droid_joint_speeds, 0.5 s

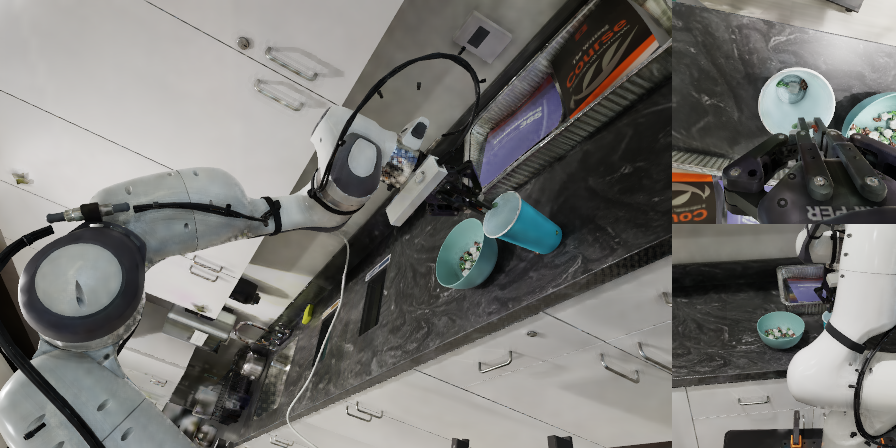R joints -10 23 5 -116 -3 140 -19, 601 -56 148, 0 0 -100, -24 97 0, 14. Camera 73 -539 541, 57 80 -21, 24 -40 -88

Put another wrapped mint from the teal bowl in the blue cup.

[-0.03, 0.04, -0.01, -0.02, 0.01, 0.06, -0.07, 1.00]
